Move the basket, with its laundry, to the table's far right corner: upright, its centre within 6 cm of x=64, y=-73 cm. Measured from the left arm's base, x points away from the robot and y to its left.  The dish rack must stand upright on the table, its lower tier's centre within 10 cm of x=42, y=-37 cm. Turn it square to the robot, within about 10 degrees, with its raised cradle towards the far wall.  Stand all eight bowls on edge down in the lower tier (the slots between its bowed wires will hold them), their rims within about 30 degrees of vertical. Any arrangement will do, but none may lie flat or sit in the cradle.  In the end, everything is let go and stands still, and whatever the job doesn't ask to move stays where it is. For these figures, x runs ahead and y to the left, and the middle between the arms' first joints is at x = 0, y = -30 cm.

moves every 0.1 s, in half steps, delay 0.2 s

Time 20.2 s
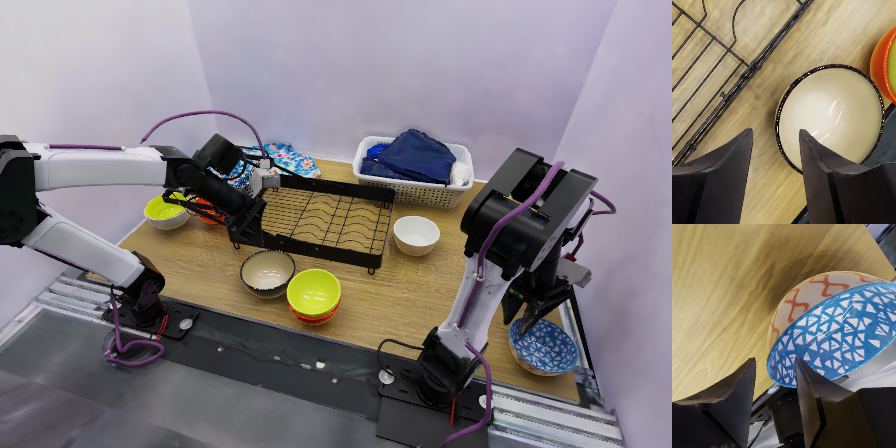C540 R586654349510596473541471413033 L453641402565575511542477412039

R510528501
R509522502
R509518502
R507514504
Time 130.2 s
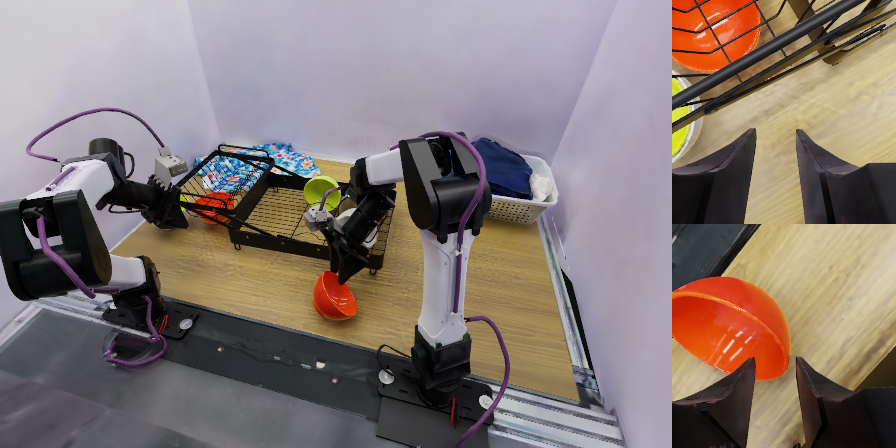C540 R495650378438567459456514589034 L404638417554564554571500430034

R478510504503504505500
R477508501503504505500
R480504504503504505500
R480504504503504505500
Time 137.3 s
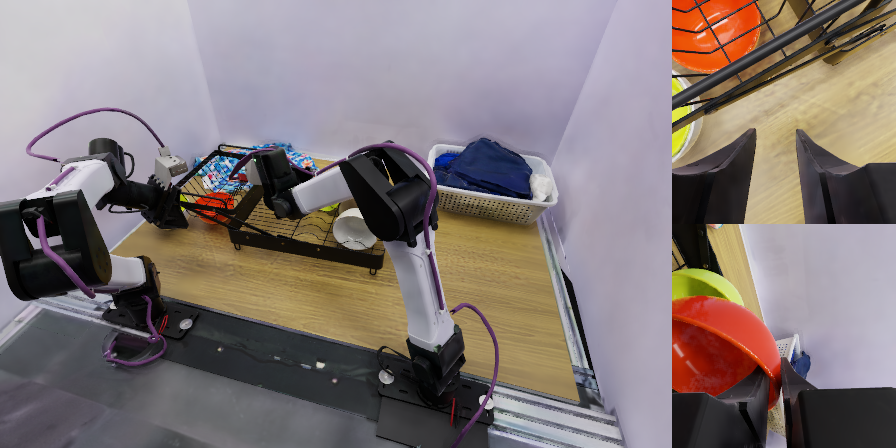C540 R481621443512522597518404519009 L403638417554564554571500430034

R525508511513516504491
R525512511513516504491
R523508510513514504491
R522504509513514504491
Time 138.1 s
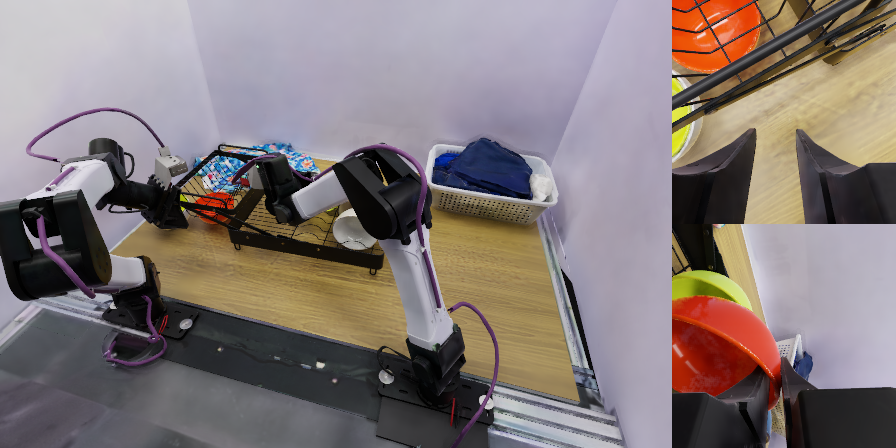C540 R482624444513520597517403518009 L403638417554564554571500430034

R519498503512512505491
R514496502510510504491
R507490501507506504491
R501486501507504504491
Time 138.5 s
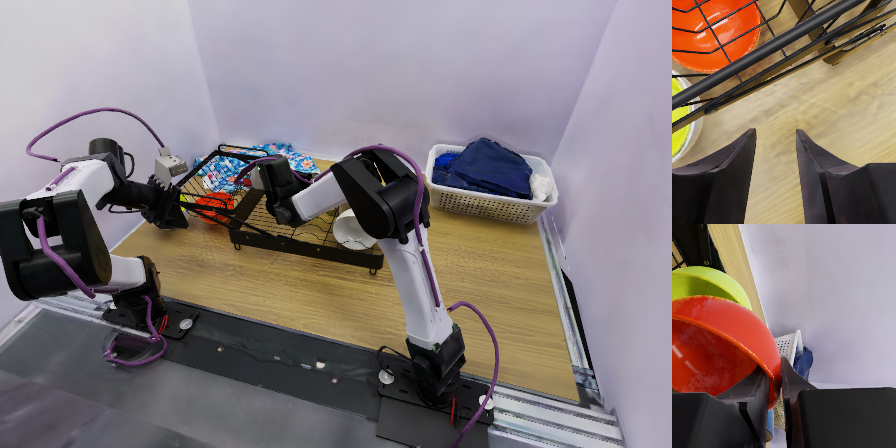C540 R484625445517518597518403515009 L403638417554564554571500430034

R499488501
R496492502
R496496502
R494500500
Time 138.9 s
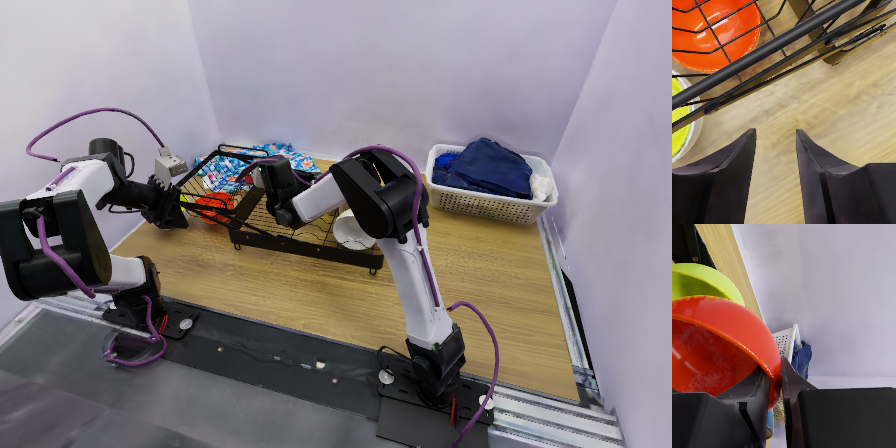C540 R485624445520515597520403511009 L403638417554564554571500430034

R496500502
R496500502
R496500502
R496500502
R496500502
R496500502
R496500502
R496500502
R496498502
R496498502
R496498502
R497496500
R497496500
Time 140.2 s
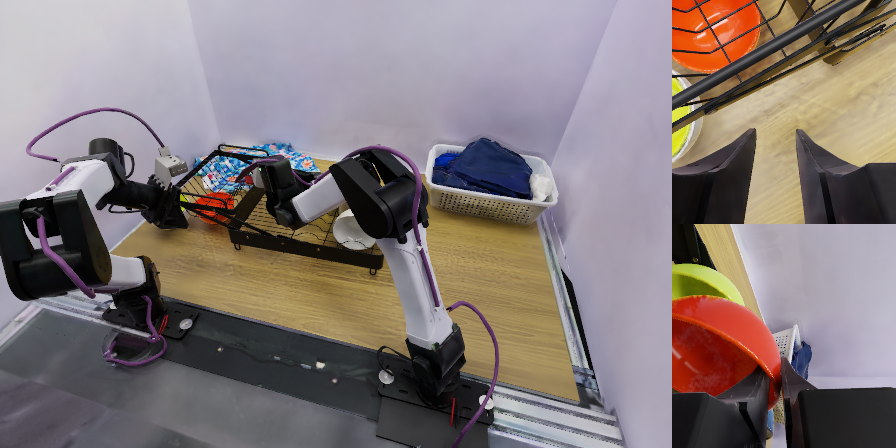C540 R485624445520515597520403511009 L403638417554564554571500430034

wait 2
R499492504505496497491
R497486506512494492491
R497492506518492486491
R502502504519492482491
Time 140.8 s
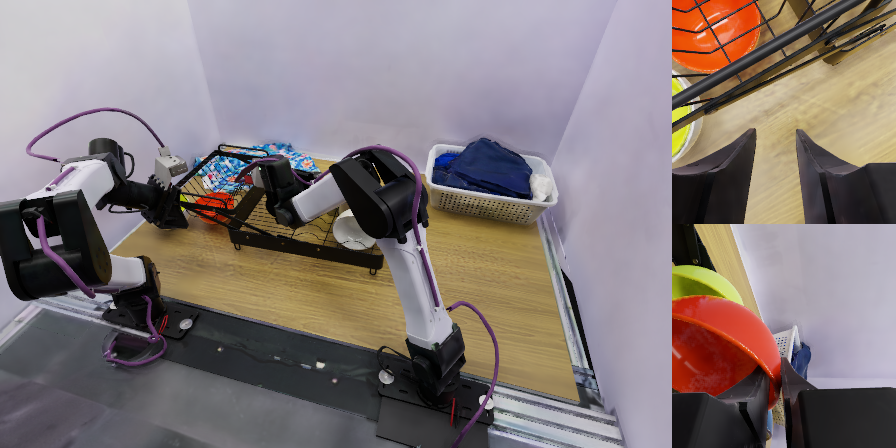C540 R484623445519515597519402511009 L403638417554564554571500430034

R507526501517492478491
R514542499514492475491
R516548503512494481491
R517546505509496487491
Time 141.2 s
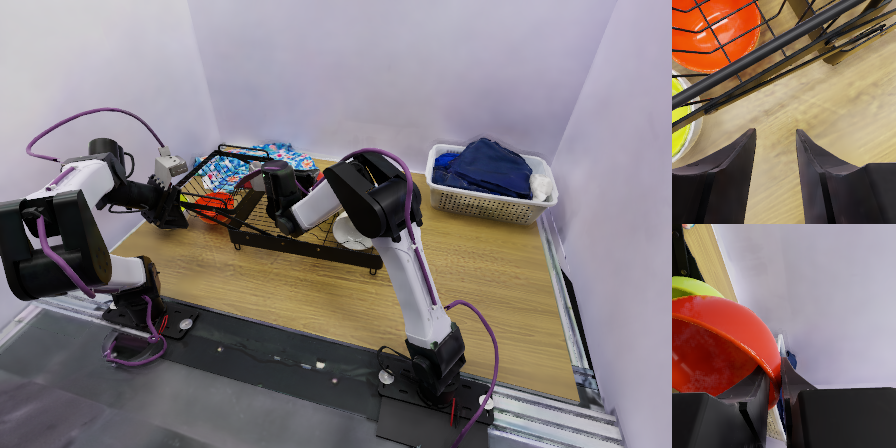C540 R483624447516506599511401505009 L403638417554564554571500430034

R517534505508498494491
R516528501507498498491
R511526494
R505530488
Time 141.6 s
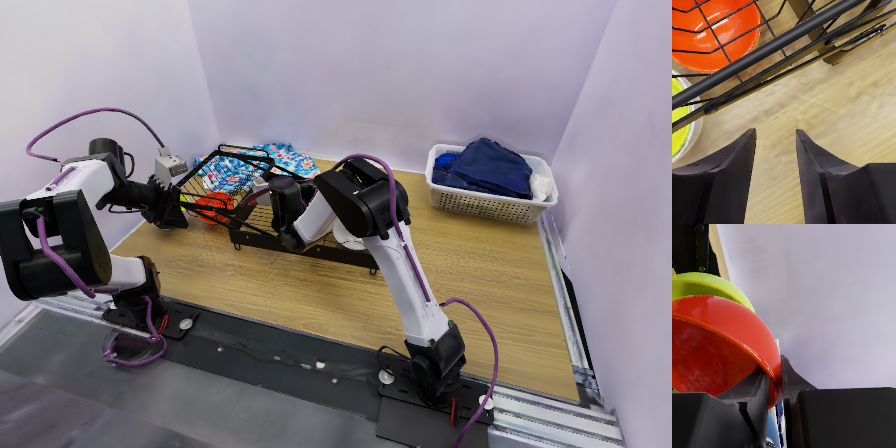C540 R484630448514502599503400502009 L403638417554564554571500430034

R502530483501498499491
R496528478
R499528475497498497491
R500526470496498499491
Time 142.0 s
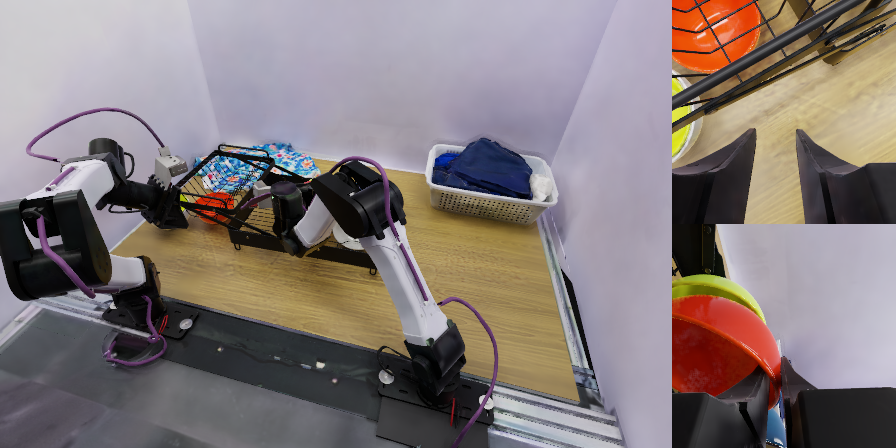C540 R484633448514501599503400500009 L403638417554564554571500430034

R498530466489498498491
R499530465484498499491
R504532471476498500491
R510534477469498502491
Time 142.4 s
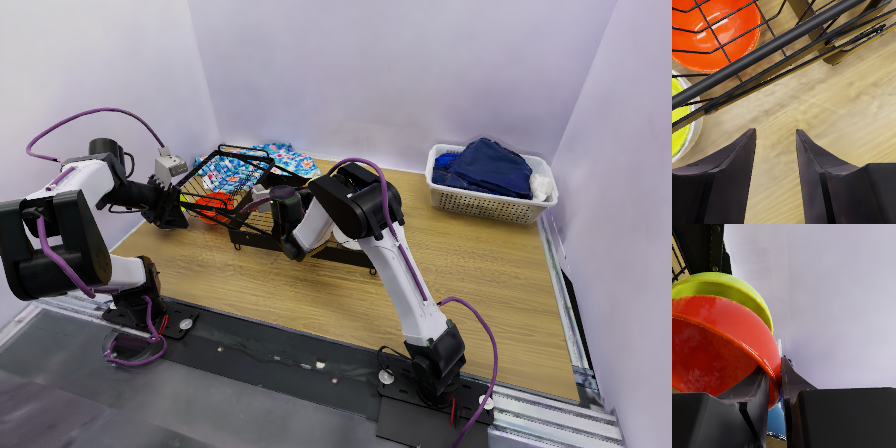C540 R483634446513501599503400500009 L403638417554564554571500430034

R516534488465498503491
R518536492462498504491
R514534491467498500491
R509532492469498499491
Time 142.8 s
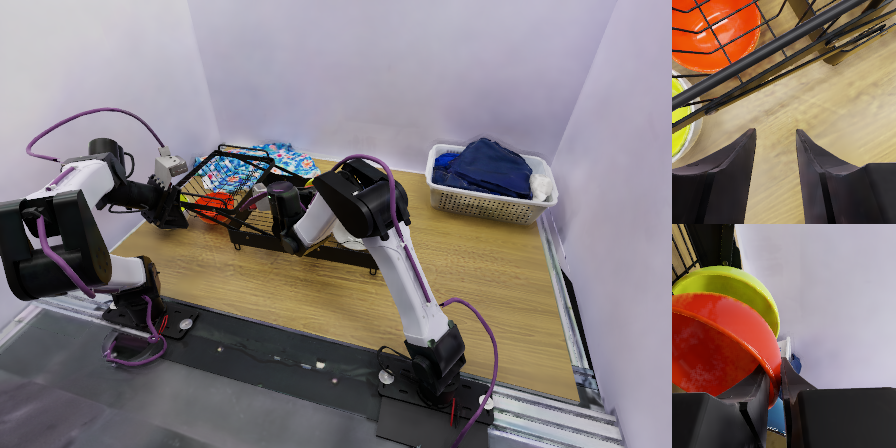C540 R484635446514509599506401508009 L403638417554564554571500430034

R506522500473498503491
R506520503475498504491
R502514504476496506491
R503510505479496508491
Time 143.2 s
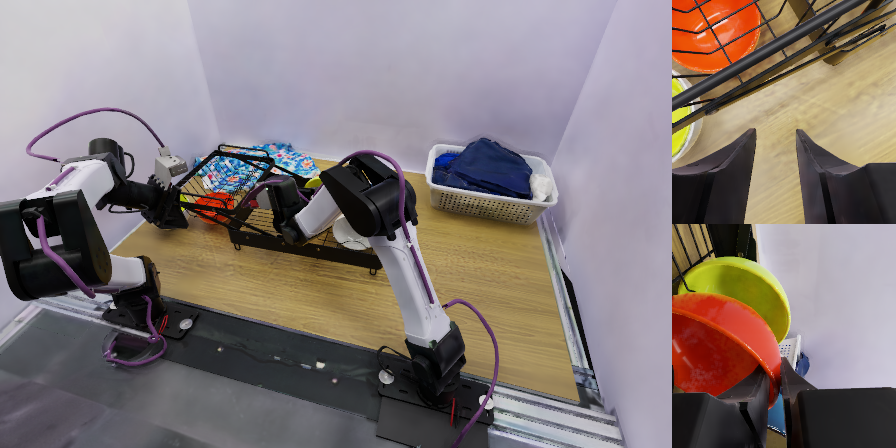C540 R485636446515519597506402519009 L403638417554564554571500430034

R502510504483494507491
R503510500488494508491
R503510497492496506491
R501510496492496506491
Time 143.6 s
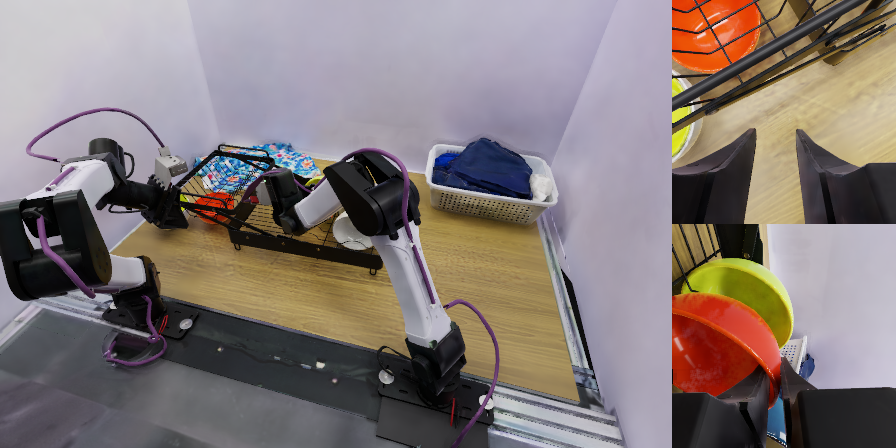C540 R485637448515526595507403525009 L403638417554564554571500430034

R501510496493496505491
R501508496493496505491
R500508494493496505491
R500508494496496504491
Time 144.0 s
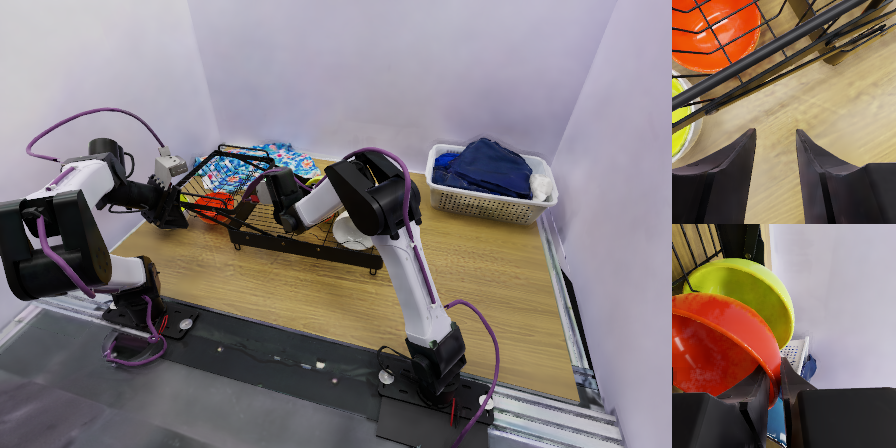C540 R485637448515527595508404526009 L403638417554564554571500430034

R498506496
R500504497
R500502497
R498502496
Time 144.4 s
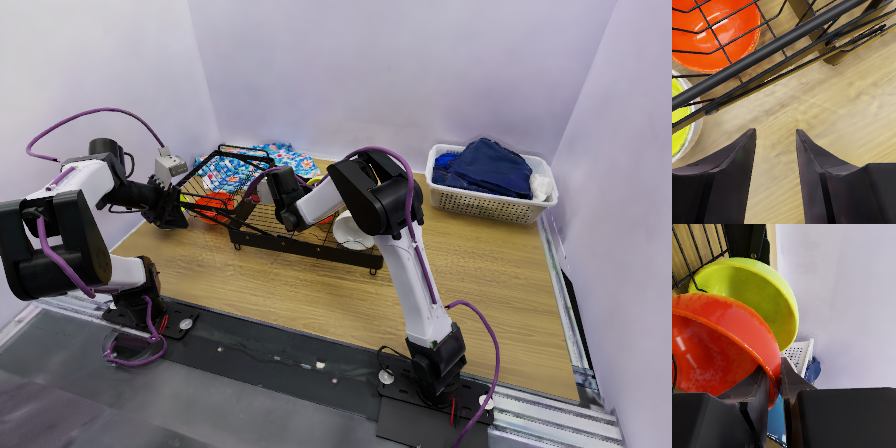C540 R485637448513530595509405529009 L403638417554564554571500430034

hold
hold
hold
hold
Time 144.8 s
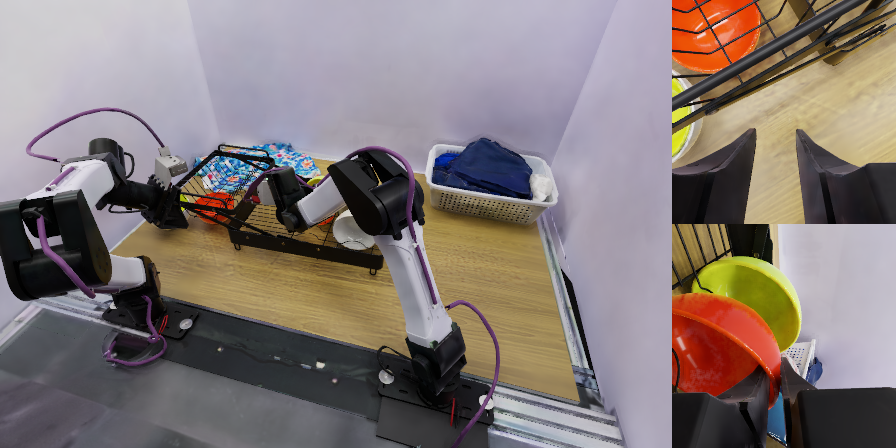C540 R486638447513530595509405529009 L403638417554564554571500430034

R500500500501500499521
R501498501501500499521
R501498501501502499519
R507494501
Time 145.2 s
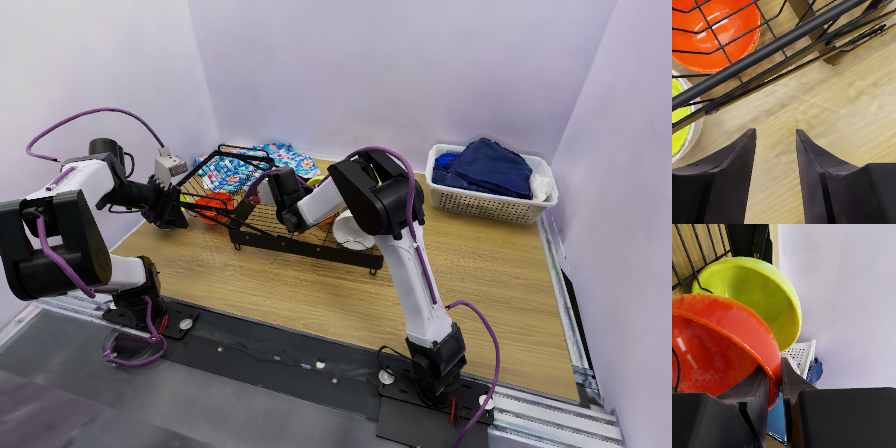C540 R485638447511530595509405529018 L403638417554564554571500430034

R507492501504506498500
R507492501504506498500
R507492501503506497500
R504490487
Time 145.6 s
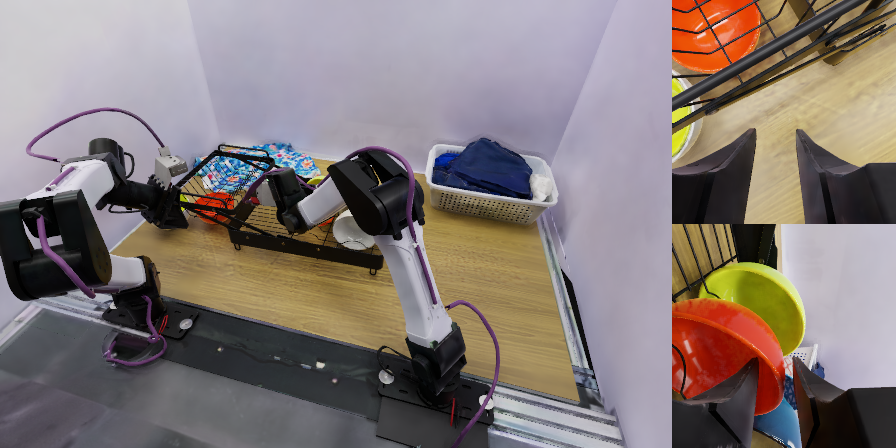C540 R485639447510531595510405530029 L403638417554564554571500430034

R499488475
R489480450
R482472425
R483468434
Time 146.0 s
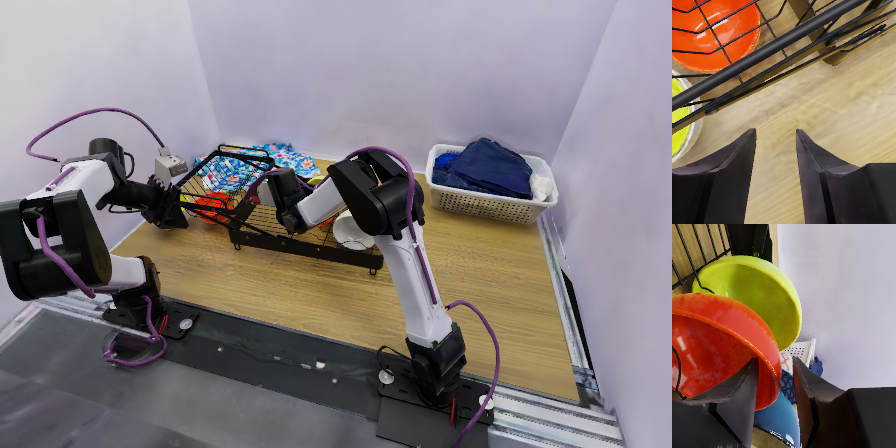C540 R485638446513530595509405529029 L403638417554564554571500430034

R491442449
R502428464
R522426472495510509500
R533422478492516517500
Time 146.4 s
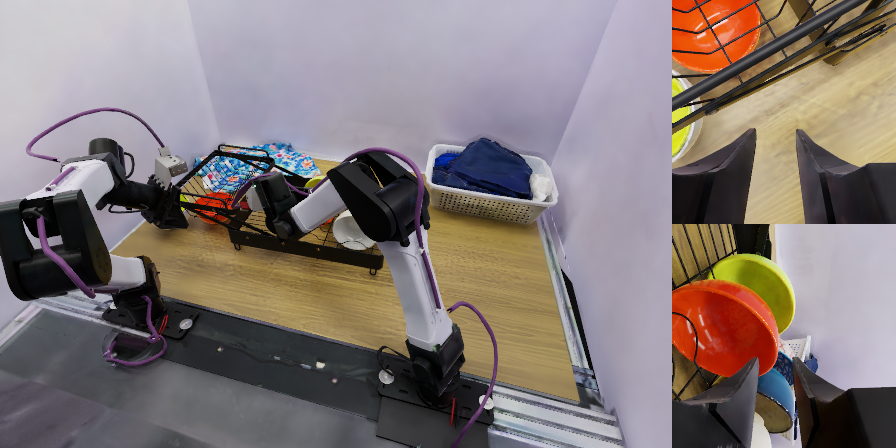C540 R481633437511528595508404528029 L403638417554564554571500430034

R545432486489524530500 L512500495500500500495
R551440494487530539500 L522500490501500499495
R559458497485532541500 L548498479503500500477
R568474496484534539500 L570500469503498497481
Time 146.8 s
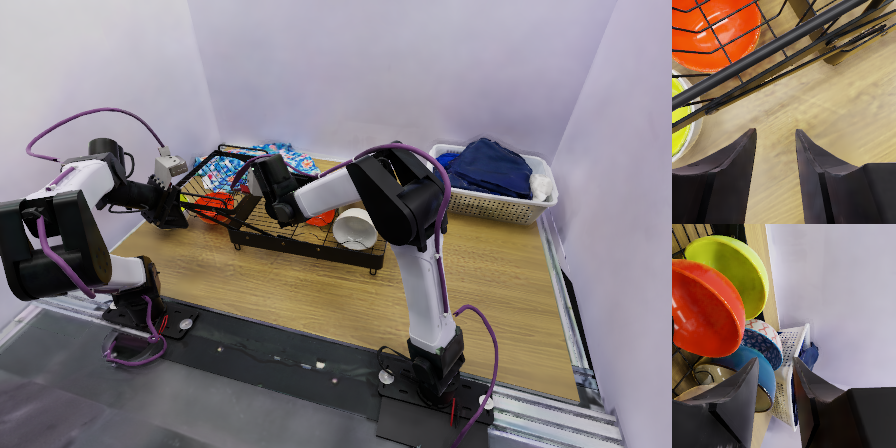C540 R484623435514531594518406529029 L404637417554564555571500430032

R555486493485526532500 L568502469500494497486
R548490492485524532495 L565506472500492497500
R542486492486522533495 L560508475499488499500
R538482494489520533500 L554516478497488500500
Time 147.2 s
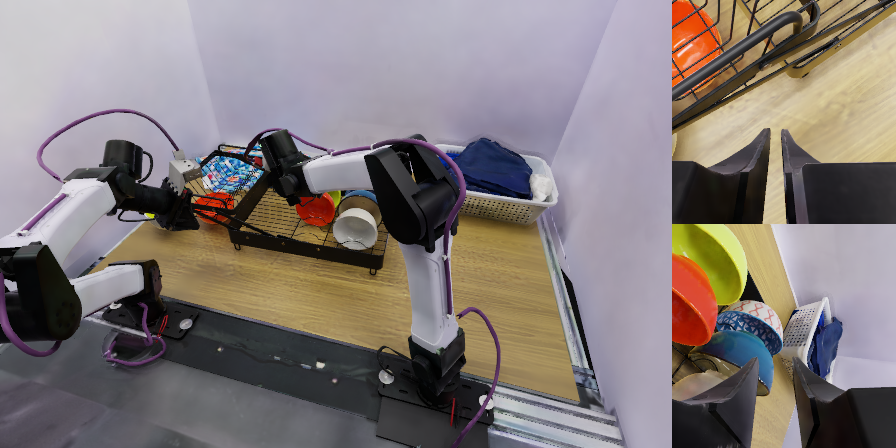C540 R493619436523539589538412528028 L415636411557562554566504425010

R541480493489522533500 L560504484499484501500
R541482493489522533500 L559496497500478500500
R539482492488520535500 L567492503500474500500
R542484492489522536500 L573486509501472496500
